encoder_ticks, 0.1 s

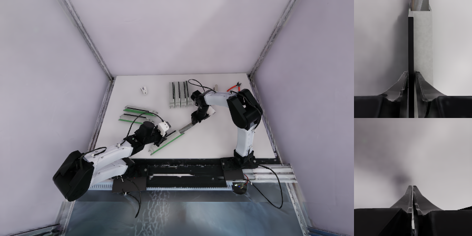R joints 29 113 71 -50 -7 89, 271 -90 23, -9 10 -99, -86 -51 2, 0. L joints -42 60 15 5 14 12, 177 104 55, 40 -68 -62, -86 -51 0, 7. Camera -145 29 852, 49 -1 -87, -7 -100 -3
2380,3333,2855,1483,1964,3059,0,1574,2733,2220,2100,2207,2185,7

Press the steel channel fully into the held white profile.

2452,3325,2860,1493,1919,3129,0,1574,2733,2220,2100,2207,2185,0
